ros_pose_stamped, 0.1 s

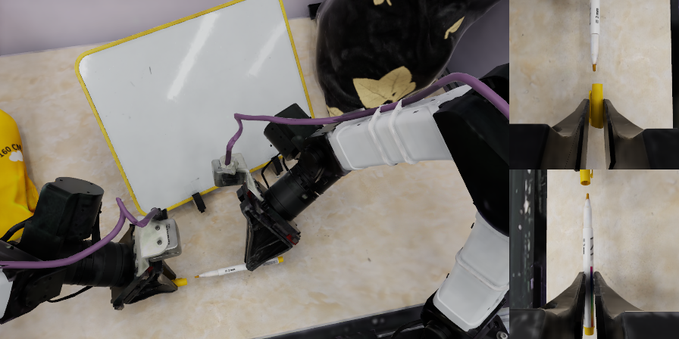R 178 -62 52, -29 80 -52, 87 0 -49, 9. L 168 59 51, 1 -82 -58, -100 -2 2, 13. Camera -113 -7 717, 56 -12 -82, -20 -98 0
right_pose: {position: {x: 0.1777, y: -0.0618, z: 0.0525}, orientation: {x: -0.690, y: -0.532, z: -0.149, w: 0.466}}
right_gripper: {position: 0.0091}
left_pose: {position: {x: 0.1683, y: 0.0590, z: 0.0512}, orientation: {x: 0.638, y: -0.618, z: 0.323, w: 0.326}}
left_gripper: {position: 0.0128}

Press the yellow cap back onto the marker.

right_gripper: {position: 0.0000}
left_pose: {position: {x: 0.1712, y: 0.0539, z: 0.0516}, orientation: {x: 0.637, y: -0.618, z: 0.325, w: 0.326}}
left_gripper: {position: 0.0000}
